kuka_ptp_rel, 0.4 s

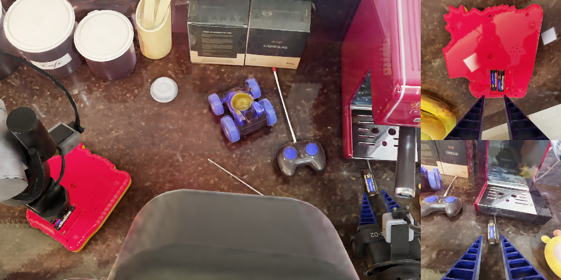R joints 40 -35 6 -127 14 4 -57, 302 -295 29, 93 14 -34, 19 -97 12, 31. L joints -52 92 -54 -137 84 78 55, 232 275 79, 0 0 -100, -47 -88 0, 32. Camera 61 -13 931, 34 2 -94, 7 -100 0

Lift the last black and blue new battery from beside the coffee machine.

R: PTP_REL {A1 -1.16, A2 1.14, A3 0.67, A4 0.52, A5 0.43, A6 0.81, A7 -0.39}
R: GRIP(31.7)
L: GRIP(32.1)
